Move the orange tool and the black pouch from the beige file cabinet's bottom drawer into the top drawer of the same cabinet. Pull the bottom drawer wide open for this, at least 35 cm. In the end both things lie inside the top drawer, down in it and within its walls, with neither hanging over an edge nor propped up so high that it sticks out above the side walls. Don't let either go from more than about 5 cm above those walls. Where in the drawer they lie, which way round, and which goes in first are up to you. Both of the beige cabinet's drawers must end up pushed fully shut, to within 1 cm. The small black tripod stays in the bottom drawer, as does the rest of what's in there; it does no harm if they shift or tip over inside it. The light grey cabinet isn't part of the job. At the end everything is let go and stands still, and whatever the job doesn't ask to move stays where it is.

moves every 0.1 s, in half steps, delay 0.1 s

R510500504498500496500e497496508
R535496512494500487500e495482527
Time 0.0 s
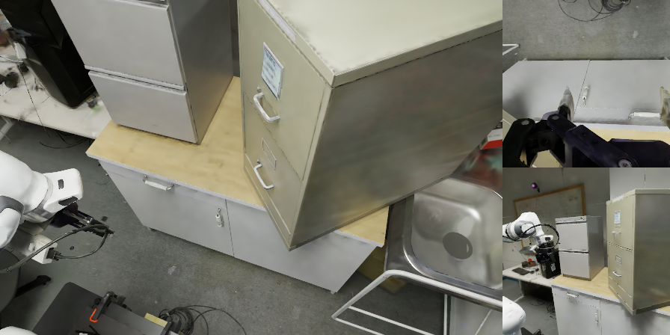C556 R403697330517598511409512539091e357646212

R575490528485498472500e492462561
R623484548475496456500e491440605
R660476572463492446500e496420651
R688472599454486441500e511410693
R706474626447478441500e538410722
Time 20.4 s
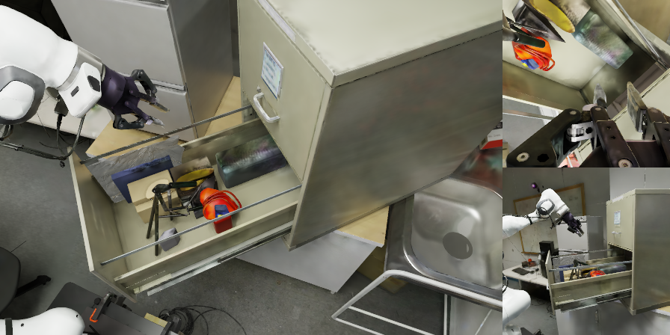C556 R455645382556579523537451579032e341648294

R659434524556556504500e596502576
R649436515553552505500e593502563
R632438507549546505500e588502552
R616440504543540503500e579500540
R595444503537532502500e567500528
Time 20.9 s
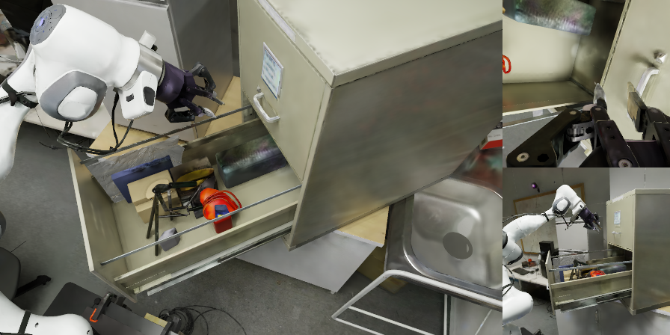C556 R485638381562574527559434546032e355649307

R570450506531524500500e554498519
R541458509523516500500e536498511
R518462513517510499500e521496504
R501466517511506497500
R494468517508504498500
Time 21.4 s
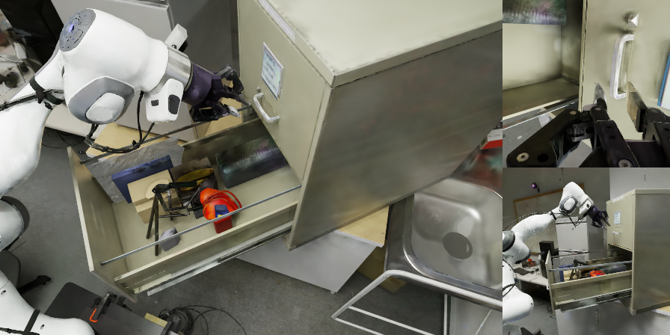C556 R495636380564572528564431533032e363650311

R494472517508504498500
R495474516508502498500
R497474512507502500500
R496476510506502499500
R497482508
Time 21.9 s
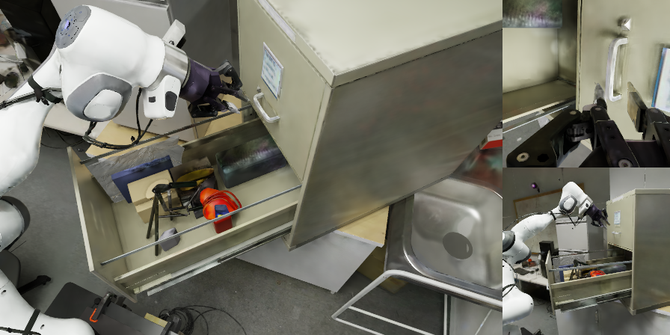C556 R495633381565570528563429531032e363650311

R498490503
R499496502
hold
hold
hold
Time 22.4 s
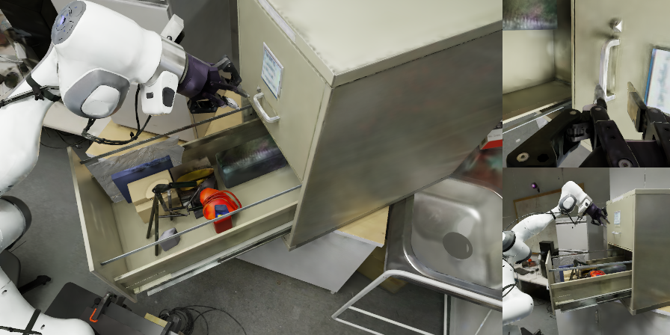C556 R495632382566570529563428530032e364650311

R497502501
R497504501
R514524508
R528538515
R541548518
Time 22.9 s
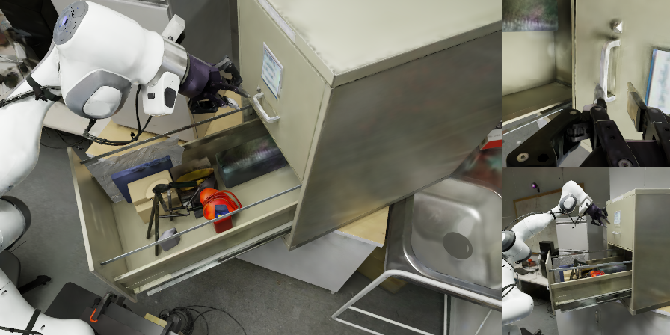C556 R495634383564571530564429530032e364650311

R538536512
R537532509
R532526506
R529524506
R527524505
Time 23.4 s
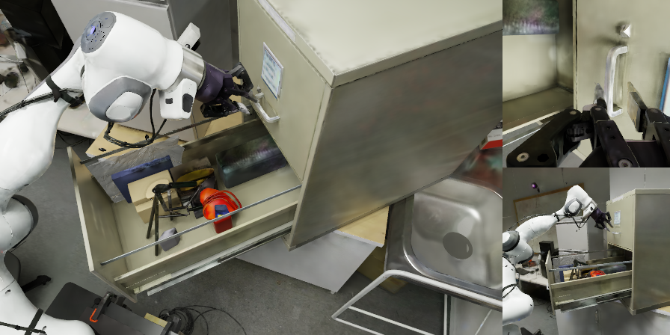C556 R501640386563571530565430530032e367650313

R525522501
R523520500
R523520500
R523520500
R522520499
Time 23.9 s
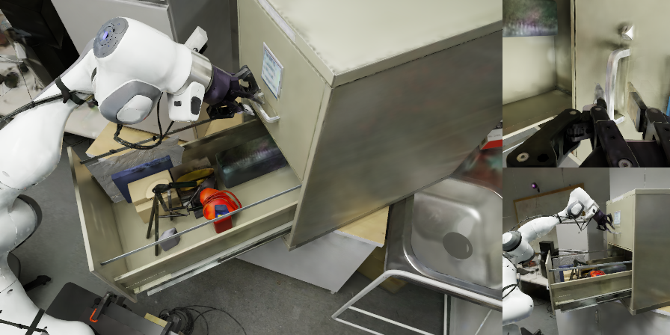C556 R503642387563572530565430529032e369651314

R518516497
R515512495
R513508494
R511506493
R509508494
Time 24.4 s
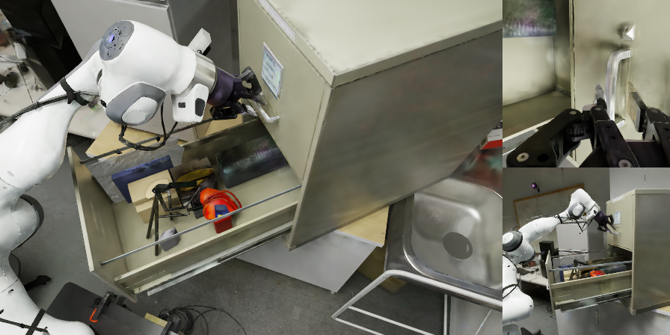C556 R505643388564571530565430529032e369651314

R506508494
R502506497
hold
hold
R497498498
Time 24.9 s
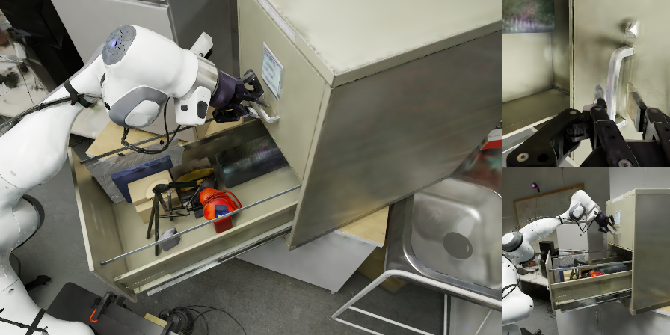C556 R506645388565570529564429530032e369652315

R498496496
R499496494
R498496496
R497498498
hold
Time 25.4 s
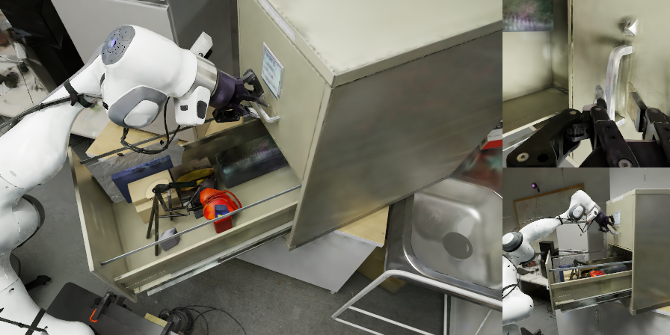C556 R506644387565570529563429530032e369652315

R497502501
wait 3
R497502501499500502468
R497502501499500502468
R497502501499500502471
R498500499499500502482
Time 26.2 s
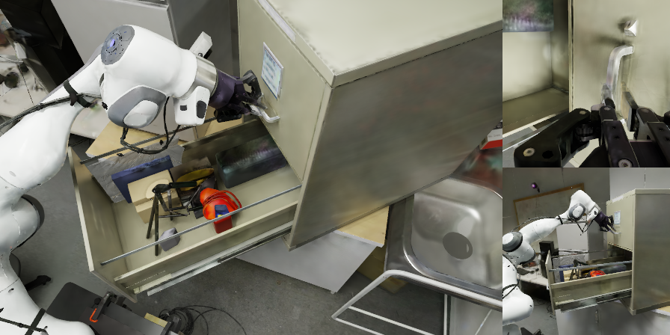C556 R506644387565570529564429530013e368652315

R500500500500500500488
R500500500500500500488
R500500500500500500488
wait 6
R482500491
R463500484
R435500471
R412500459
R404500457
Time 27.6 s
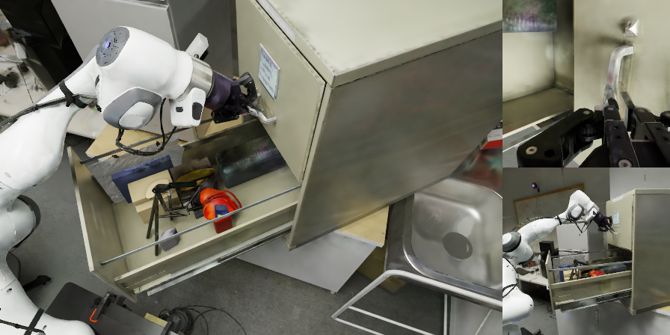C556 R501644385565570529563429530013e364653314

R396500452
R391500451
R398500453
R394500450
R396500452
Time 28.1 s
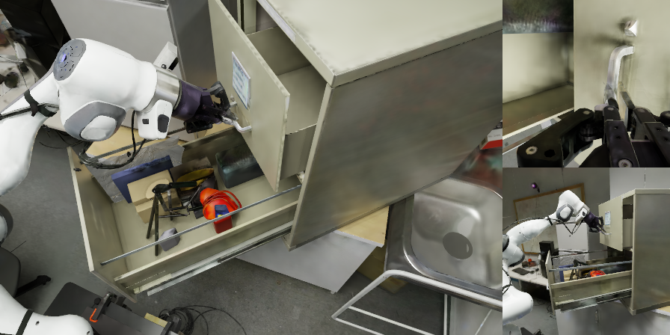C556 R486645378565570530563429529013e349655310

R399498454
R420498462
R429498467
R438498471
R444498472
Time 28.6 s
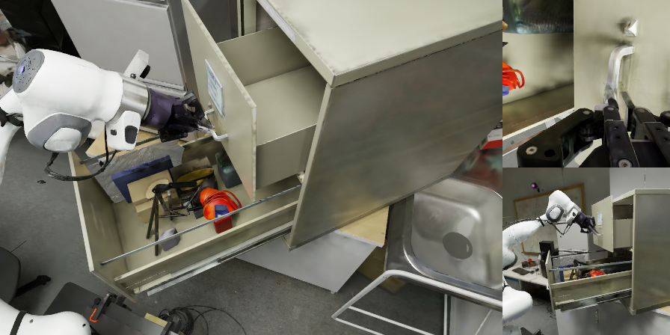C556 R475645373565570530564428529013e339658307

R446498473
R449498475
R453498478
R455498477
R457498478
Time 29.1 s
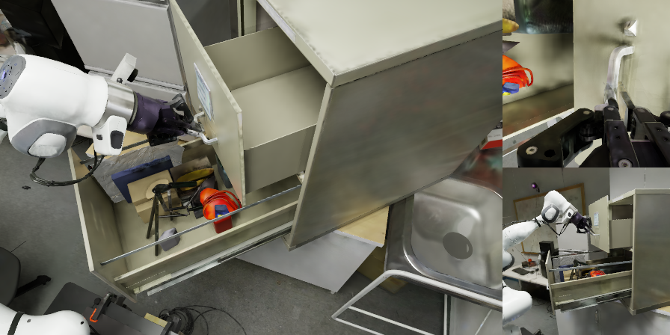C556 R470645371565570531563428529013e335660305

R457498478
R461498480
R466498483
R470498484
R473498486
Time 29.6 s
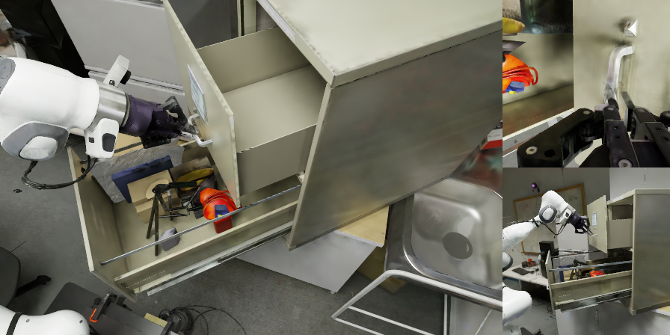C556 R467645370565570531563428529013e333661304

R475498487
R477498488
R477498488
R477498488
R477498488
R488500493494500501524
R500500500494500501524
R472476485496500502523
R448450470495502504513
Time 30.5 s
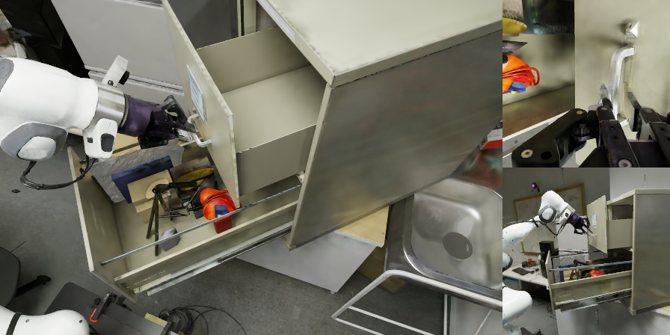C556 R466645370564570531564429529032e332661303

R443476452491506511500
R445512444488508519500
R459550441487512525500
R474576444488516528500
R484588443488516528500
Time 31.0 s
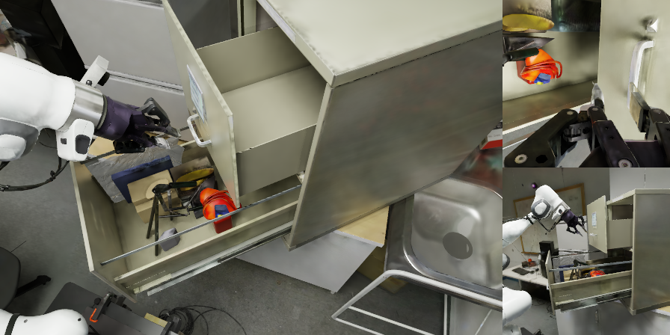C556 R456646362557578527571438533036e330661301

R487592445489516529500
R493568458493512519500
R494572464493512519500
R494580464493512519500
R494594461491512522500
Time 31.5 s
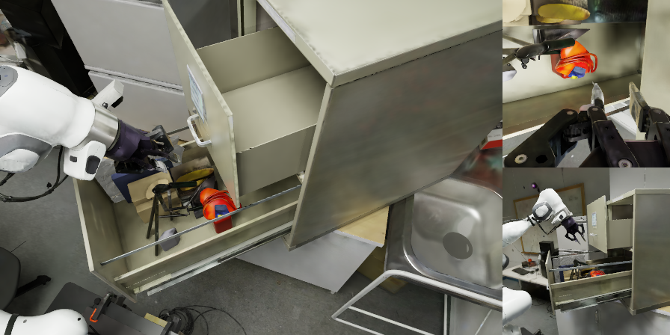C556 R453659355545586522580450532036e329661300

R499574468492512516500
R503578469491510518500
R505584470490510520500
R506598468489510521500
R506576475489508517500
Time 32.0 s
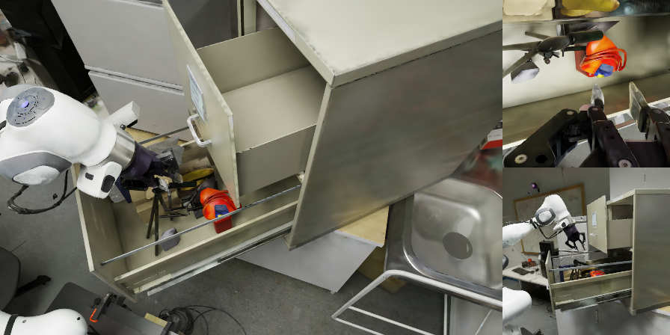C556 R452673350535592518587461531036e329661300

R510578476490508520500
R512582477491508522500
R514594473490508524500
R517574477490508520500
R520574479490508520500
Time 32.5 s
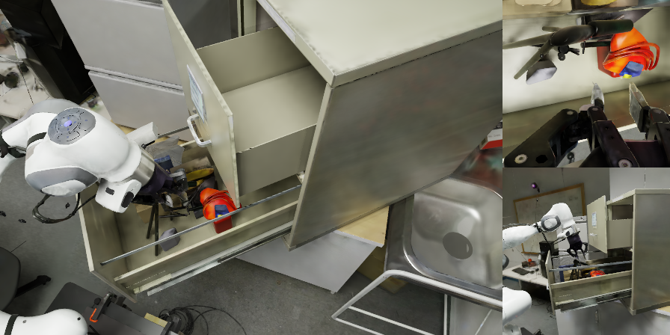C556 R453687347524596514591472530036e331660301

R522570480490508520500
R521570482489508521500
R518564483490506520500
R517556485490506520500
R516546486491506518500
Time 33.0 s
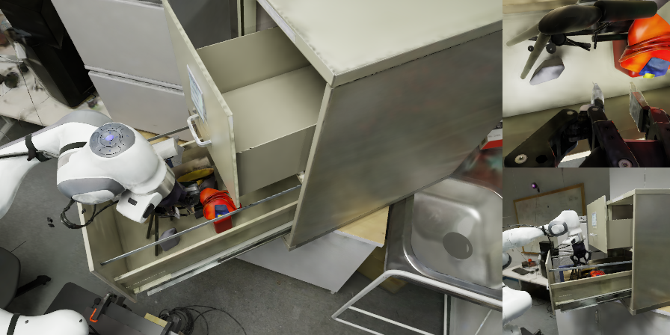C556 R455698345515598511594483528036e335657302

R515538488490504515500
R514532490490504513500
R513526491491504511500
R510524492491504511500
R510522492491504511500
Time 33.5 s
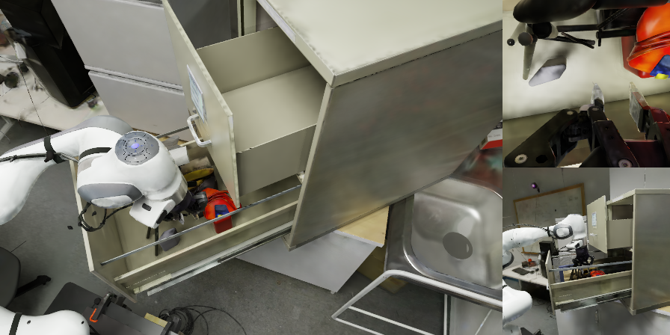C556 R456704344508599509596490527036e339655304

R513522491489504510500
R511516493490504508500
R510510495491502506500
R509502496492502505500
R508500495492502502500
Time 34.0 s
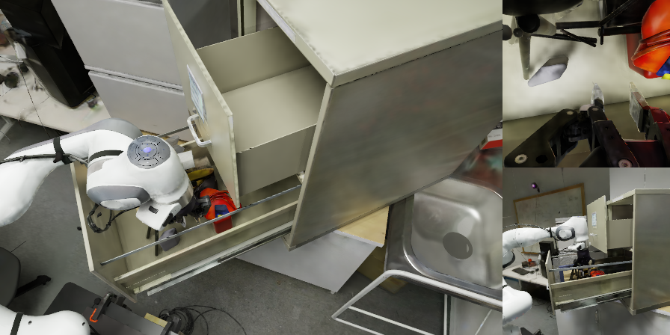C556 R456707344505600509596493527036e341654304

R508500495492502502500
R508500495492502502500
R507500497493502503500
R506500499
hold
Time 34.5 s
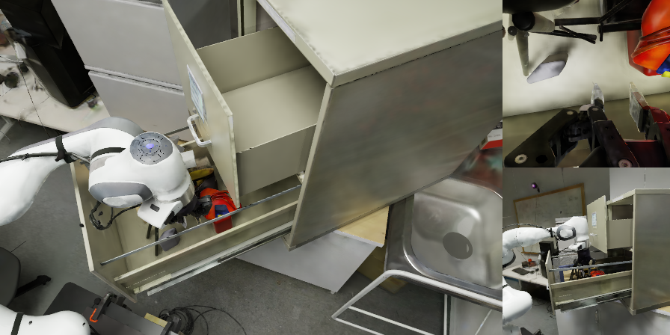C556 R457707343504600505596494527036e342653304

hold
hold
hold
hold
hold
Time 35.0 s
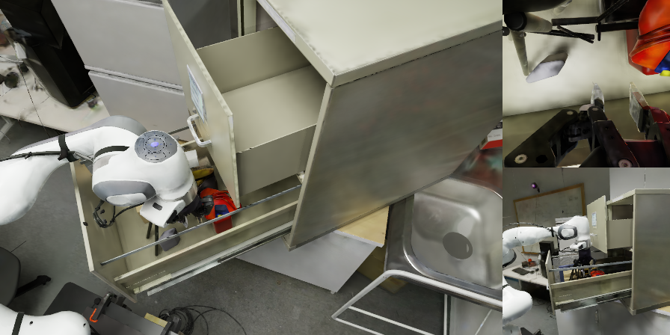C556 R458707343503600505596496526036e344652304

R487518499500508504540
R476536497499516509540
R468550494500522514540
R468560492499524516540
R471560494501526517532
